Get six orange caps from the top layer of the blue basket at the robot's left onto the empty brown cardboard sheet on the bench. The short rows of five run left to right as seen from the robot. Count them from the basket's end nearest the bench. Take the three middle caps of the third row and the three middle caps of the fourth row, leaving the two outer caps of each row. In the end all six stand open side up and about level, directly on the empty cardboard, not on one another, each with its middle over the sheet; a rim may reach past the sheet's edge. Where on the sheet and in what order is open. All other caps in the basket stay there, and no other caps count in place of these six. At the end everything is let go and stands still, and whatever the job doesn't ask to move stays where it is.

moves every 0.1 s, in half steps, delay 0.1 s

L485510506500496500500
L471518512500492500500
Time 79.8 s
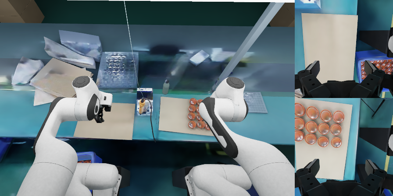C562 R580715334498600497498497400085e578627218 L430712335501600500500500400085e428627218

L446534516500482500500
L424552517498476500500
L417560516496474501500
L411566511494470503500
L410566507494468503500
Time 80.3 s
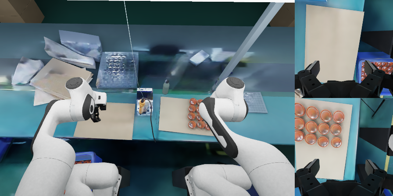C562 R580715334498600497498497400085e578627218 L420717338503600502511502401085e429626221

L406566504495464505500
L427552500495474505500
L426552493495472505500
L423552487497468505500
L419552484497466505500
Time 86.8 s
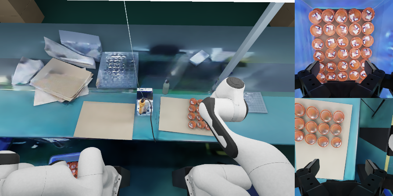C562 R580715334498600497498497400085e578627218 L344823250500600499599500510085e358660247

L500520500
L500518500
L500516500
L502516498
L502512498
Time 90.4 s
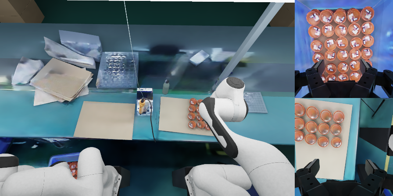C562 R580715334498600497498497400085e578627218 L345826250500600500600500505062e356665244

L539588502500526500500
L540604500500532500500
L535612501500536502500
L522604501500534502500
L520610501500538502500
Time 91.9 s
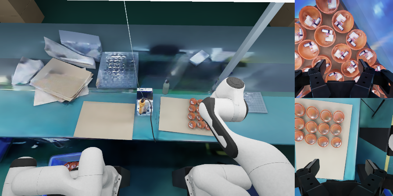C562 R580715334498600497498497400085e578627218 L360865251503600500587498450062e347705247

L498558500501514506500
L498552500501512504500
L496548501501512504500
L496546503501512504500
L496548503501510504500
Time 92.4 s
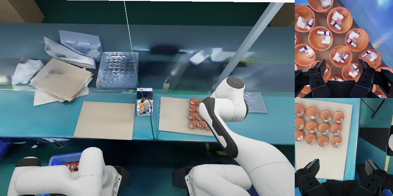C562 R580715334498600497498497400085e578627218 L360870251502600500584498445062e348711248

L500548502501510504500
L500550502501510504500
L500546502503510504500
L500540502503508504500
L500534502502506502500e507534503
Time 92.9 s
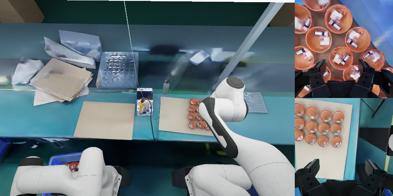C562 R580715334498600497498497400085e578627218 L360873251502600500582498442062e348714249

L498528502e507530503
L498526502
L501524504
L503520506
L503512504
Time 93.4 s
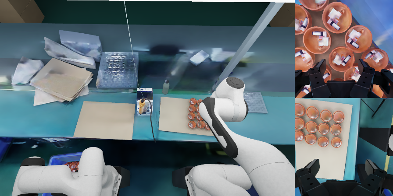C562 R580715334498600497498497400085e578627218 L360876251501600500580499440062e348716249

L500504502
L496498501
L496494499
L496492499
L498492498
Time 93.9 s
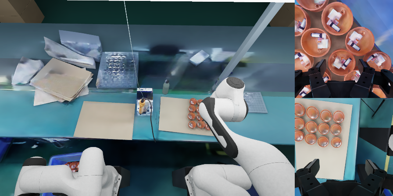C562 R580715334498600497498497400085e578627218 L360878252501600501581500441062e349718249

L500492498
L500492500
L500492500
L500492500
L502494500
L502494500
L502494500
L504494499
L504494501
L504496501
hold
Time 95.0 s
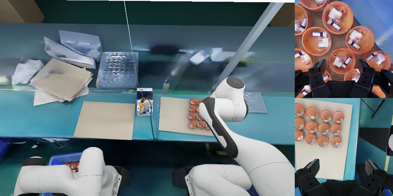C562 R580715334498600497498497400085e578627218 L360877251501600500581500441062e349718249

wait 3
L496510501
L494518501
L494530501
L494540501
L494546501
L496552501
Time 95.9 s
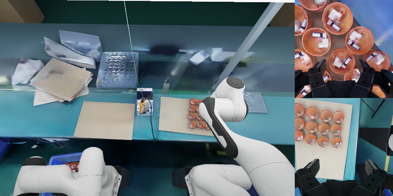C562 R580715334498600497498497400085e578627218 L360877252502600501581499441062e349718250

L500548500
L500542500
L500536498
L498530498
L496528499
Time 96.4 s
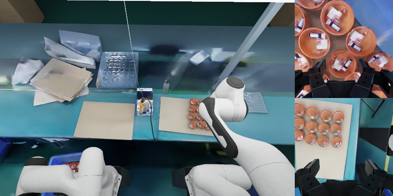C562 R580715334498600497498497400085e578627218 L360880252502600501581499441062e349721250

L496526499
L498526498498500502460
L500520500498500502460
L502512500498500502460
L500508500500500502460
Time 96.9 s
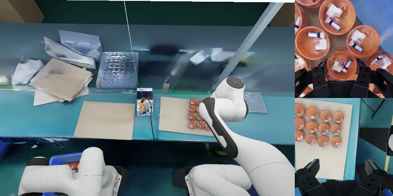C562 R580715334498600497498497400085e578627218 L360883251501600500580499441051e350723250

L500488500500500502460
L500470500500500502460
L500430502
L498392502
L499348506500508500490
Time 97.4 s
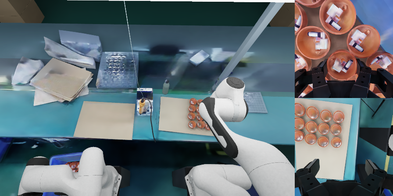C562 R580715334498600497498497400085e578627218 L359881251499600500580501441051e349719251

L497314510500514498490
L500340512499512496490
L498330516499518496490
L499328520499522494490
L492320529499528494490
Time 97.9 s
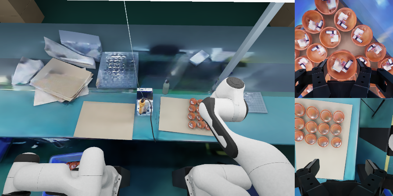C562 R580715334498600497498497400085e578627218 L355858254498600500577502436051e347699254

L499356522499522494490
L492350527499524494490
L487348536499528496490
L478340546499534496490e571316546
L472330557499536496490
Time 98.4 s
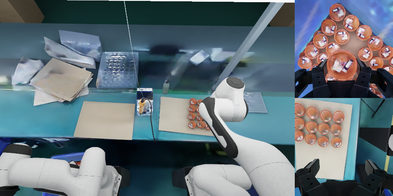C562 R580715334498600497498497400085e578627218 L348837262498600501567502426051e352675260

L487364538497526496490
L488362542498524498490
L495360547498526498490
L494352557500532498490
L497340565498536498490
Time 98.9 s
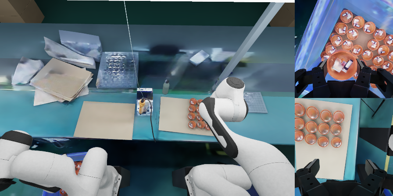C562 R580715334498600497498497400085e578627218 L340816273499600501553501415051e365652267

L502332568498540498490
L517330572500540498490
L531332572500542498490
L547342574500542500490
L557352575500544500490
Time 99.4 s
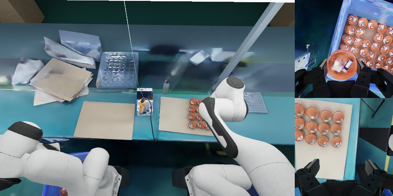C562 R580715334498600497498497400085e578627218 L335790291500600501534501406051e387632268

L572366580500544500490
L581378585500544500490
L586404578500538498490
L585426568500532498490
L583444557500528498490
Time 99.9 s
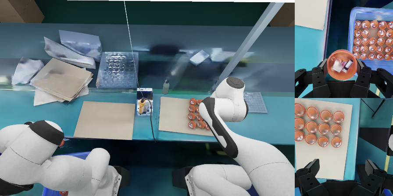C562 R580715334498600497498497400085e578627218 L344769310499600500510500401051e407623266

L567464533502520498490
L567470531502520498490
L568474535502520498490
L573472544499524496490
L566474535499520496490
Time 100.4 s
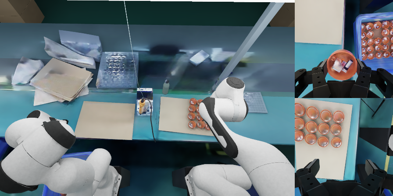C562 R580715334498600497498497400085e578627218 L353764322498600500498500400051e415621267

L567474541501520496490
L565476545502518498490
L570478552502520498490
L560482540500516498490
L563484541499516496490
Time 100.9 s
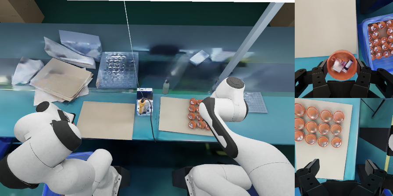C562 R580715334498600497498497400085e578627218 L362761334498600501485500401051e418621268

L563486543499514496490
L568488551499516496490
L560494540499512496490
L563500543499514496490
L563506547497514496490
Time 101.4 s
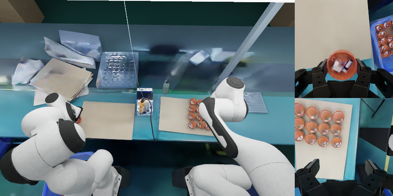C562 R580715334498600497498497400085e578627218 L371758345498600501475501403051e420621270

L567512555497516494490
L555514545497514494490
L553520547495514497490
L553526547495514497490
L558528554495516497490
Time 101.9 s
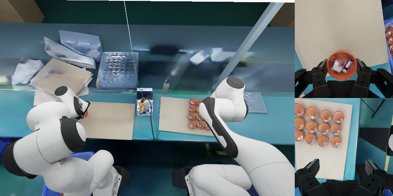C562 R580715334498600497498497400085e578627218 L381759356498600502468501405051e418622274

L551526543495514497490
L551534545495514497490
L551542545495514497490
L556550552495514497490
L547544542497512496490
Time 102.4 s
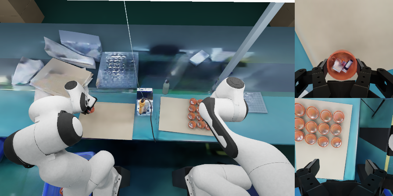C562 R580715334498600497498497400085e578627218 L390763367498600501460500408051e413625281

L541554534497508496490
L530560526500506498490
L523562519
L520560515500506498490
L518552512e488526542
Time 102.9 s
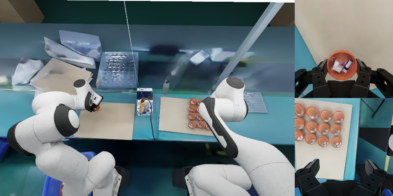C562 R580715334498600497498497400085e578627218 L396773374499600501457500409051e407630290

L513534506e496516529
L508526501
L508520497
L505520495
L505522495
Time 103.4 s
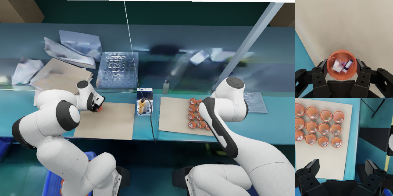C562 R580715334498600497498497400085e578627218 L397778376500600500457500410051e405634295

L505522495
L505524495
L505520495
L505514495
L505510495
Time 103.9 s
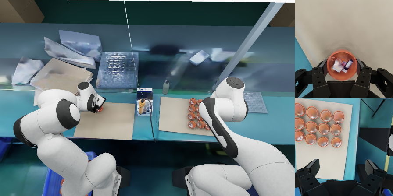C562 R580715334498600497498497400085e578627218 L397781376500600500457500410051e404635297

L505508495
L505508495
L505508495
L505508495
L505508495
L505508495
L504504497500502498521
L500500500500502498521
L500482498500502498521
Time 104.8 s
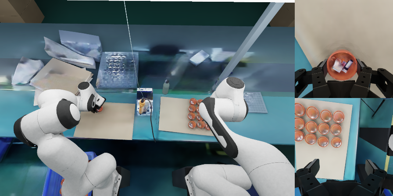C562 R580715334498600497498497400085e578627218 L397781376499600500456500410058e404635296

L498464498500502498514
L487430482
L477398465500500498500
L461390439498496498500
L451394416498492500500
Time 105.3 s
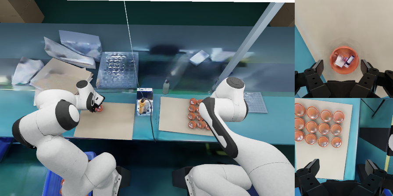C562 R580715334498600497498497400085e578627218 L394774377501600501457502410071e406632293

L449408396498490500500
L468434404496494501500
L469452401496492501500
L469462399496490499500
L463466396498488498500
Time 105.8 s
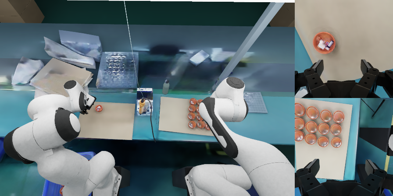C562 R580715334498600497498497400085e578627218 L384764366499600501464501407071e411625281

L468470408498492498500
L462472405498490498500
L462474403498488498500
L456476395498486498500
L466478408500488498500
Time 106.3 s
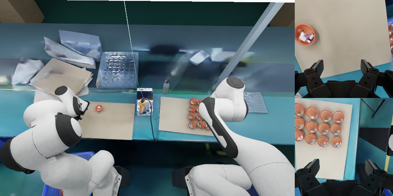C562 R580715334498600497498497400085e578627218 L375762353499600501471500404071e415623275

L466480406500488498494
L464482404500486498494
L459486399500484500495
L469486412500488500500
L469490412502486500500
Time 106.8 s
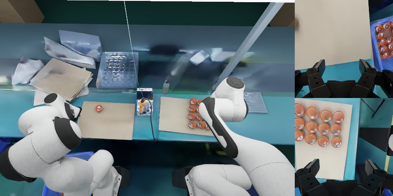C562 R580715334498600497498497400085e578627218 L366762340499600499481499402066e416621271

L467492412502486500500
L462496405504482499500
L472494417502486500500
L471498413502486498500
L471502413502484498500
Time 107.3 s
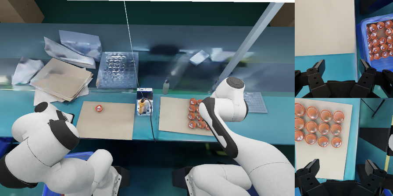C562 R580715334498600497498497400085e578627218 L357763328499600499491499400066e415621268

L464506408504482499500
L472504421504486499500
L474512419504484499500
L474518419502484500500
L470526416502482498500
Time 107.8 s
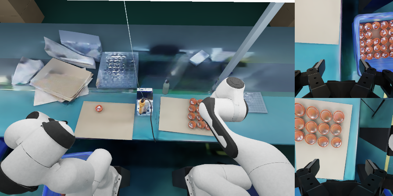C562 R580715334498600497498497400085e578627218 L349765315499600500503500400066e413621266

L477526429502486498500
L475536427502486498500
L475546427500484498500
L472554421500482498500
L480546432500486498500
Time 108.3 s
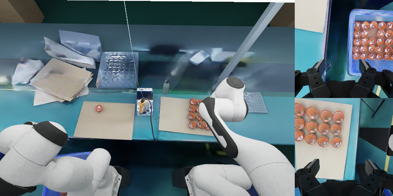C562 R580715334498600497498497400085e578627218 L342771304499600500515501401066e407623266

L482550434500486498500
L483554436500484498500
L478560432500482498500
L481550442500484498500
L482558444500482498500
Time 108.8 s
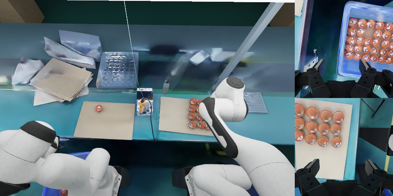C562 R580715334498600497498497400085e578627218 L338781292499600500525500403066e396626266

L482562444500482498500
L479568440500478500500
L485558450500482498500e440536507
L485562450500482498500
L487564449502480498500
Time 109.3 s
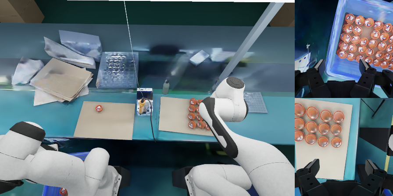C562 R580715334498600497498497400085e578627218 L335792283499600499536500407066e385633267

L484570446502478500500
L489558451502480500500
L490560447502480498500
L490562445502480498500
L487566439502478500500
